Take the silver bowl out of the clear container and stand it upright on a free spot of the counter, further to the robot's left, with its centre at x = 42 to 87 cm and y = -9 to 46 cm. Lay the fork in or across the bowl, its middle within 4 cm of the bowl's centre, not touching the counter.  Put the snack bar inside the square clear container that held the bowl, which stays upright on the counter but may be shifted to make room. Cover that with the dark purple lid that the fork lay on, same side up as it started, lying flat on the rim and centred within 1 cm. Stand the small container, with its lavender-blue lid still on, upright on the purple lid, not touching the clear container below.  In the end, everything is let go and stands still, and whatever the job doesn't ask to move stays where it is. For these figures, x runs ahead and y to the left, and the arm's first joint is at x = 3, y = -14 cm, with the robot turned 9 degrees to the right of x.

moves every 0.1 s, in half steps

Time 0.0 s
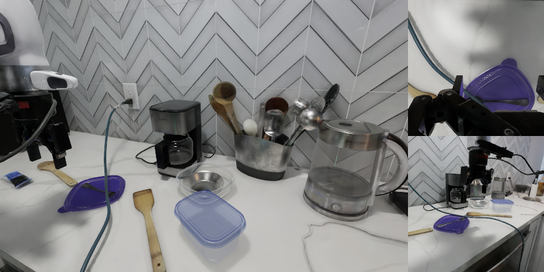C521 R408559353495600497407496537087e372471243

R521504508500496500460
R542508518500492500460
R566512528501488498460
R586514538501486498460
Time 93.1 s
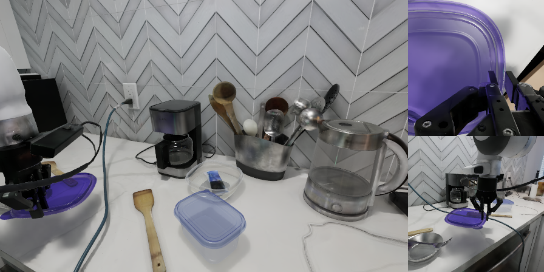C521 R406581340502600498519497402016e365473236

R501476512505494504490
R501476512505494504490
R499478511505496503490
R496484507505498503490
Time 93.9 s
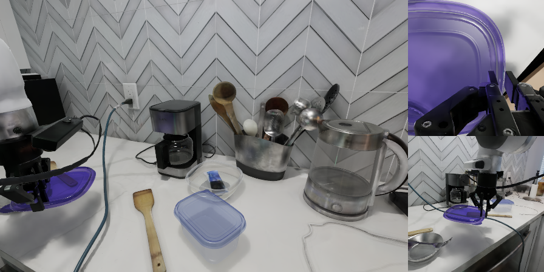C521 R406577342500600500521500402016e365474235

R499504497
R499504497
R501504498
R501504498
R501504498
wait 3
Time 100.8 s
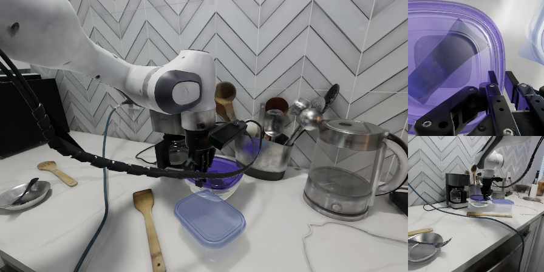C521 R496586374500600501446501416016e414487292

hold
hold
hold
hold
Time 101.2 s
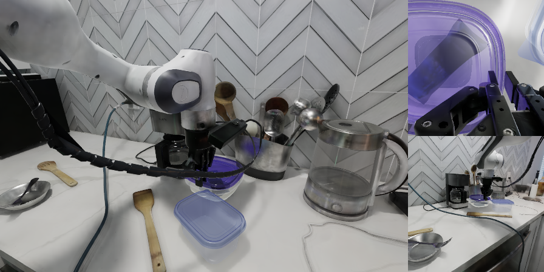C521 R497586374500600501446501416016e414487292

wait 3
R499502502495502502490
R499504506491502505490
R500506509491504505490
R502510514490504506490
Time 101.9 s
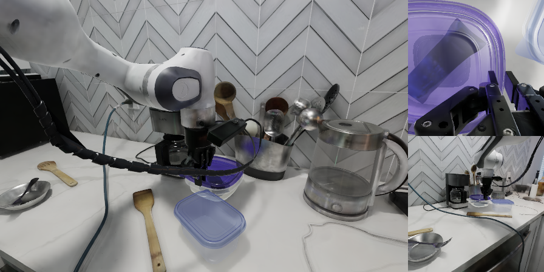C521 R496585374500600499446499416016e414487292

R505516513491502505490
R504518511494502504490
R505520509
R503518508
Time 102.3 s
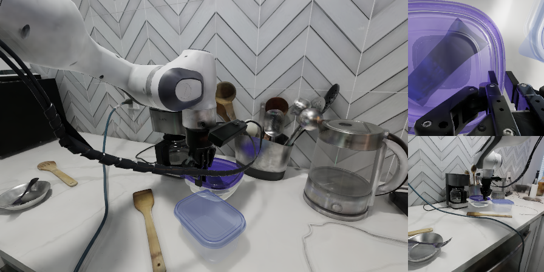C521 R496586374499600497445497416016e415488293

R503518508
R503518508
R503520508
R503522508
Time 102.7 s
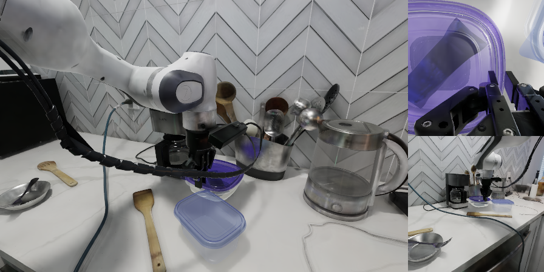C521 R496587374498600497445496417016e415489294

R505520509
R505516509
R505516509
R505516509
R505516509
R505516509
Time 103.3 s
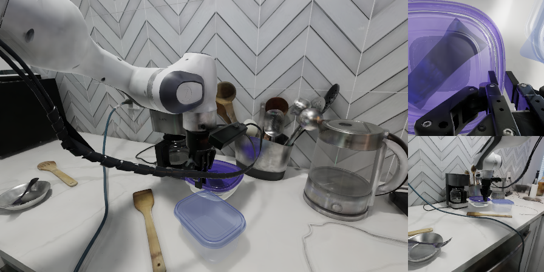C521 R496588374498600496445496417016e416489294

R503516508
R501514507
R500510504
R499506502
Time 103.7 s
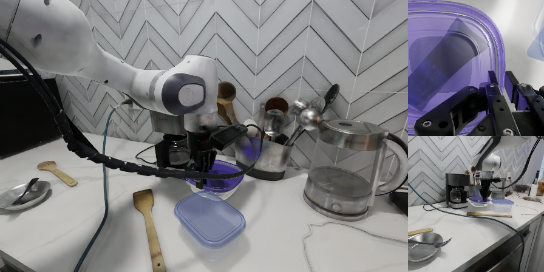C521 R497589375498600496445496417016e417490295

R500500500
R500500500
hold
hold
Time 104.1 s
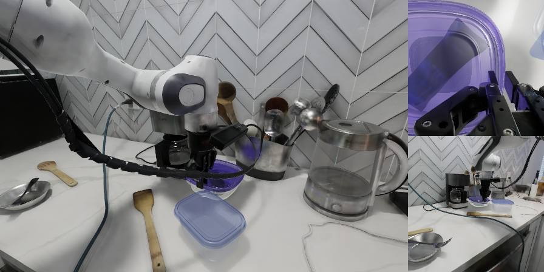C521 R497589376498600496445496417016e417490295

hold
R497500496
R497500496
R497498496
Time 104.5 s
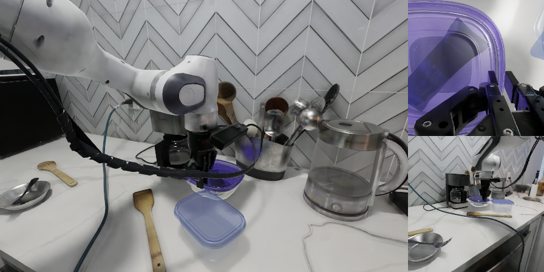C521 R497589376498600496445496417016e417490296

R497496496
R497496496500500500514
R497496496502500501511
R497496496502500501511
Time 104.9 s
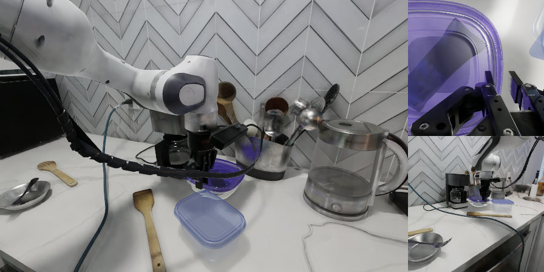C521 R497589376498600496445495417025e417490296

R499496497
R498496499
R498496499
R498496499
R498496499
R498496499
R498496499
R498496499
R499472497
R499448497
R489426490
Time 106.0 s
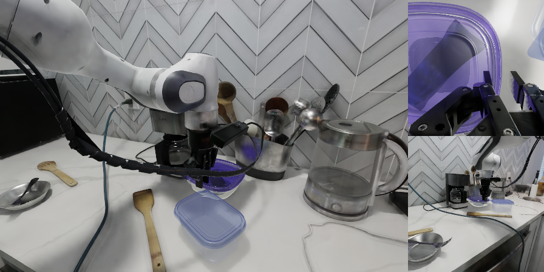C521 R497587375499600496445496417027e416489295

R482410482503502499500
R474420476508512488512
R470438470512522479512
R464462460517530470510
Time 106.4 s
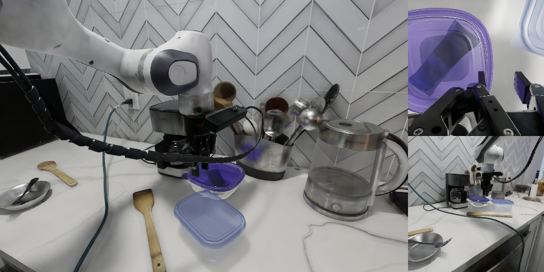C521 R496576374504600501439503421039e411484289

R457476452518532464500
R449486446518534462500
R444488441519534460500
R442488441519534460500
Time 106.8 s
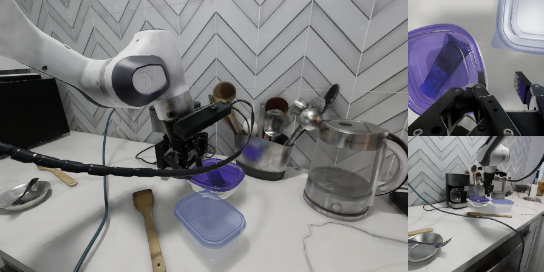C521 R492575368522597508429522434040e401476279

R442486441521534461500
R444486441521532461500
R445484444524532460500
R446484447524532460500
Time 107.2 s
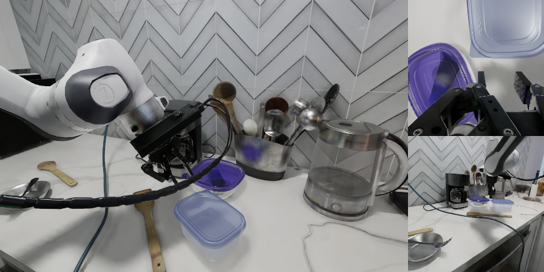C521 R486575360542590511424542449040e391472268

R444482450526532461500
R449480450526532461500
R455478451526534461500
R460476449526534461500
